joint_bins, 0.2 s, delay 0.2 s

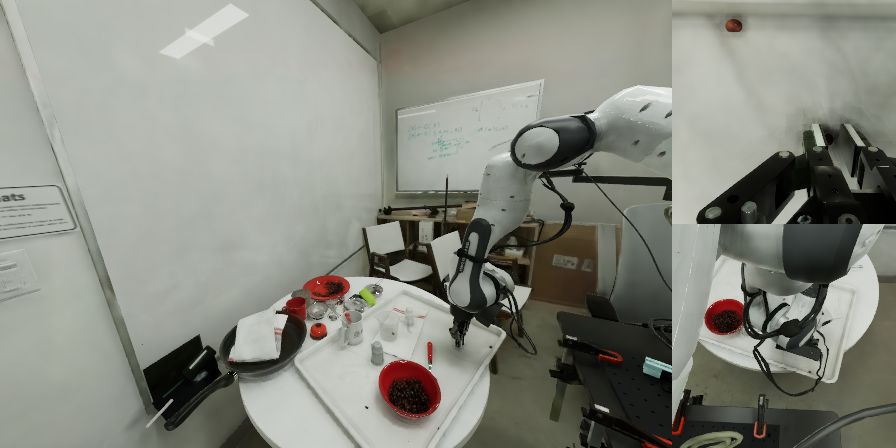R joints -25 55 -1 -122 11 177 -18, 433 -227 21, 0 0 -100, 31 95 0, 14. Camera 403 562 654, 53 -81 -24, -84 -53 -7

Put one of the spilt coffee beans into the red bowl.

137 112 127 116 130 124 135 0
